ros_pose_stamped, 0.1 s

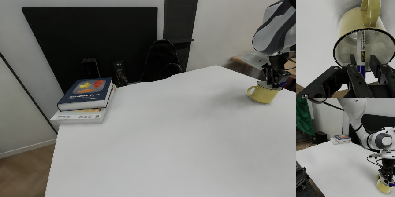R 510 -302 93, -22 -34 -92, 86 -50 -2, 30. Camera 298 447 377, 75 -33 -58, -42 -91 -2
pose: {position: {x: 0.5104, y: -0.3024, z: 0.0928}, orientation: {x: 0.848, y: 0.488, z: -0.182, w: 0.096}}
gripper: {position: 0.0300}

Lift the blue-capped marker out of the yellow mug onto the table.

pose: {position: {x: 0.5155, y: -0.3027, z: 0.0875}, orientation: {x: 0.851, y: 0.484, z: -0.177, w: 0.098}}
gripper: {position: 0.0302}
